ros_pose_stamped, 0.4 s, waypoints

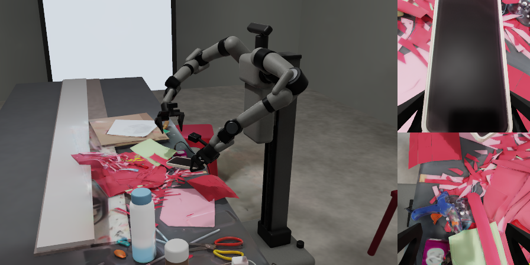R 405 -69 182, 0 63 -77, 100 1 1, 89. L 383 226 120, 38 -50 -78, -78 -63 3, 81. Camera 913 1701 841, -32 -88 -34, -94 34 0
right_pose: {position: {x: 0.4052, y: -0.0693, z: 0.1819}, orientation: {x: -0.661, y: -0.670, z: -0.239, w: 0.238}}
right_gripper: {position: 0.0892}
left_pose: {position: {x: 0.3826, y: 0.2257, z: 0.1204}, orientation: {x: 0.853, y: -0.402, z: 0.294, w: 0.154}}
left_gripper: {position: 0.0813}

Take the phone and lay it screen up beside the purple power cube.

right_pose: {position: {x: 0.4051, y: -0.0692, z: 0.1819}, orientation: {x: -0.661, y: -0.670, z: -0.239, w: 0.238}}
left_pose: {position: {x: 0.3984, y: 0.1066, z: 0.1375}, orientation: {x: 0.731, y: -0.592, z: 0.259, w: 0.219}}
left_gripper: {position: 0.0407}
